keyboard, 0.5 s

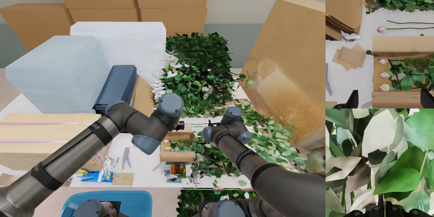R 380 844 473, 0 100 0, 1 0 100, 5. L 24 573 386, -1 94 34, 100 0 1, 87. Camera 947, 0 73 68, 100 0 0

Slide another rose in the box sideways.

R> z15
